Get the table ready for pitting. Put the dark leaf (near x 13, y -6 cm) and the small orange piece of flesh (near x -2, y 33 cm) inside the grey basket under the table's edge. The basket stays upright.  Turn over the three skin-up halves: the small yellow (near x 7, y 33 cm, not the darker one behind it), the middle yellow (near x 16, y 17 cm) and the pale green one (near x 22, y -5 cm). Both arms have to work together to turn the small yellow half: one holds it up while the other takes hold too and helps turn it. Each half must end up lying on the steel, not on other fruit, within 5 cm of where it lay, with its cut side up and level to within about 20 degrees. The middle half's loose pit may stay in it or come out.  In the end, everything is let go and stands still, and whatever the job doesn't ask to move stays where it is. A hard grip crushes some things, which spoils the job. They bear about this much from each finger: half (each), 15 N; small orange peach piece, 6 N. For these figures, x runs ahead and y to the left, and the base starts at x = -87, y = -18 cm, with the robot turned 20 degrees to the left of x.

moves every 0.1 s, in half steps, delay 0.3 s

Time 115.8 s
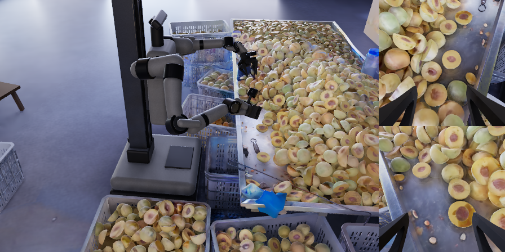C534 R581729617549547573582503443076e482697540 L590719698526568432405505468058e485682731

R501488425511492491500 L489530475523510507500
R498502448506494497500 L496516486515506504500
R497500454506492497500 L498512486514506502500
R503488443511490493500 L494522483519506504500
R505490425511492491500 L489528475521508506500
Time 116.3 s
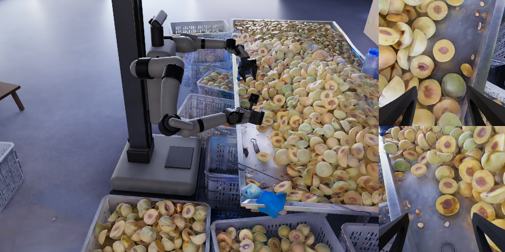C534 R581727602547540579585502448076e475693533 L588725693519579441403507477058e488678732

R502498449505494495500 L496516486514506502500
R497498456507492495500 L498512484514506502500
R501486443511490491500e494512503 L494520481519508504500
R505490425511492493500 L488526467519510506500
R503494455509494495500 L493516479513506505500
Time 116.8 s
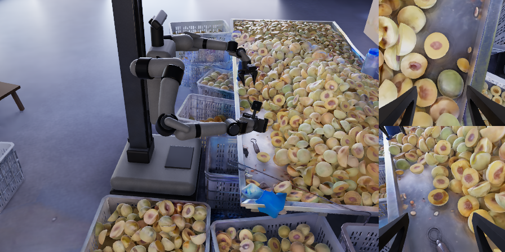C534 R581724590542530586590501456076e473692531 L587730691515588455402508484058e491676731

R502492462509492495500 L495512478513506505500
R502484449513488490500 L491520479519508506500
R508486429513492490500 L486526467519510506500
R509482455507494491500 L493514477511506505500
R508478461509492491500 L495512478511506505500
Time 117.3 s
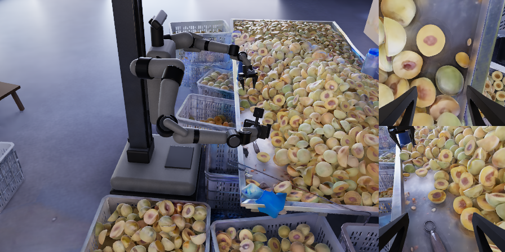C534 R581723575537520591592501462076e474694533 L584736686509595469401507492058e494676729

R508476447511490489500 L493520479519508504500
R510480428513492490500 L487528471519510508500
R507480459509492491500 L492518481511506507500
R510478469507492491500 L499514488510504503500
R508478467507492491500 L500516496514502502500
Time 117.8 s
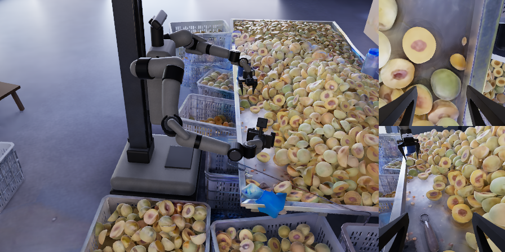C534 R582721558533510594595499467076e480695536 L582742681504599484400504502058e498677726

R507484461507494493500 L493522489511504507500
R507484473505494491500e541460493 L495518491509504505500e517500492
R507480477503494494500 L497512494506502503500e516504498
R508486479501494492500 L504508498504500502500
R501500476501494494500 L498516502504500504500
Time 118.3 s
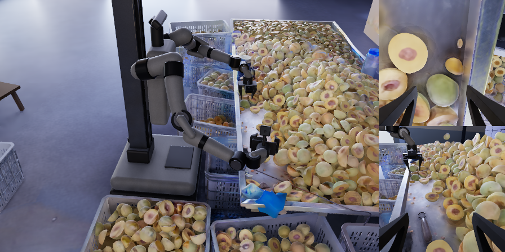C534 R583718549530500596595496470076e489692538 L581746678501600494400501507058e502680723

R500506482502494498500 L492522497503500506500
R501508488502492498500 L490522497502500504500
R501502488500496498500 L492520499504500504500e508512503
R501504492500492498500 L492518499e508506501
R501504492502492496500 L502510502
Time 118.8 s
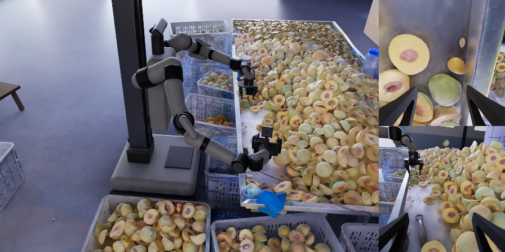C534 R584715545529498596595493471076e490693535 L583747678502600498400503508058e504683723

R501506494502492496500 L505508507502498500500
R499508494500494498500 L496514502
R500506498 L494514499e502506498
Re502502502 L496508498e502494498
R498504502e503492506 L504502504
